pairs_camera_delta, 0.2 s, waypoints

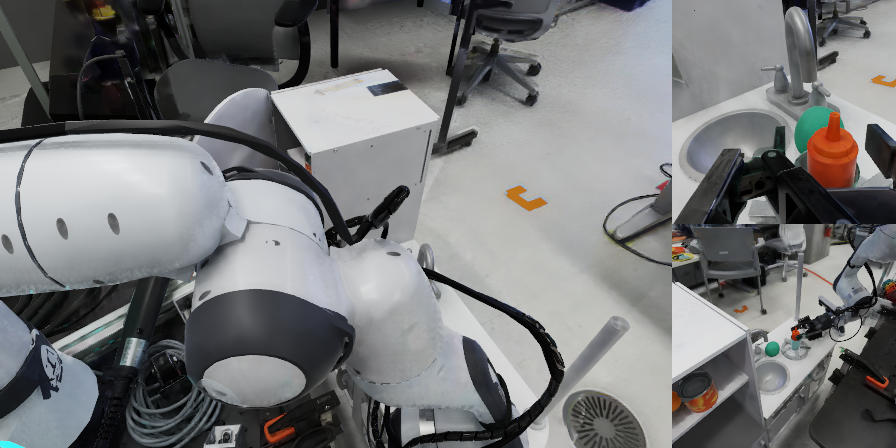R 186 224 856, 13 -54 83, 98 19 -3, 62. Camera 874, 0 -69 -72

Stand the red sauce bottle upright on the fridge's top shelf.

position x=+3 y=+1 z=+6 rotation rx=-0.4 ry=+0.9 rz=+0.7 grip=-3
